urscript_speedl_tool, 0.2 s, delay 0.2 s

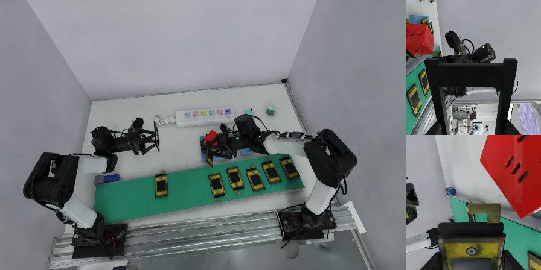R 17 830 464, -87 49 0, 49 87 -8, 55. L -207 747 471, 98 0 18, 0 -100 0, 57. Camera 967, -2 84 55, 100 3 0

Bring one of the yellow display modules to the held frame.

speedl(in_tool([0.024, -0.095, -0.030, 0.66, -0.02, -0.12]), a=5) # right
rq_move(148) # right
speedl(in_tool([-0.037, -0.002, 0.134, -0.01, -0.09, 0.00]), a=5) # left
rq_move(145) # left
